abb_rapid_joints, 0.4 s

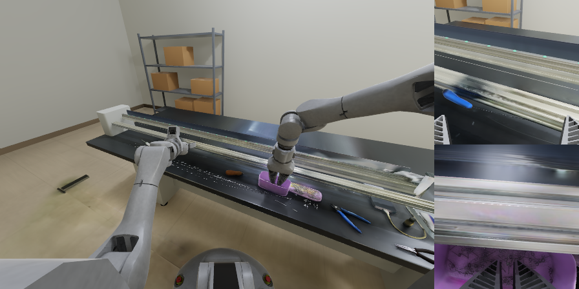R joints 22 -42 -132 -89 169 -18 -53, 323 -248 35, 18 -8 -98, -39 -92 0, 12. L joints 67 -1 1 -103 1 55 0, 519 213 139, 91 -1 -42, -2 -100 0, 119. Base. Camera -235 26 574, 87 0 -50, 0 -100 -1
T_ROB_R: MoveAbsJ [21.6,-42.4,-132.2,-89.4,168.8,-17.6,-53.0], vmax, fine, tool0;
T_ROB_R: g_MoveTo 12.3;
T_ROB_L: MoveAbsJ [67.2,-1.1,1.1,-103.0,1.0,55.1,-0.1], vmax, fine, tool0;
T_ROB_L: g_MoveTo 118.7;
Set_base [0.0,0.0,0.0];

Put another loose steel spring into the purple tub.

T_ROB_R: MoveAbsJ [23.3,-43.5,-132.2,-91.5,169.4,-17.5,-54.4], vmax, fine, tool0;
T_ROB_R: g_MoveTo 13.2;
Set_base [0.0,-0.1,0.0];
